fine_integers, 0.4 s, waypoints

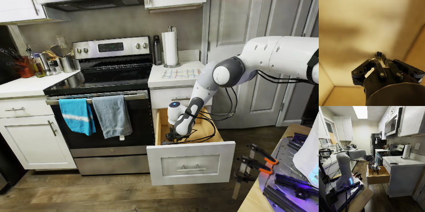R 674 -27 -422, 12 -10 -99, 62 78 0, 22. Camera 59 607 321, 69 -58 -44, -67 -74 -7
67368,-2689,-42191,9830,28234,-831,2177

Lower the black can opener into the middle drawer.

67593,-2925,-42011,9829,28218,-843,3384
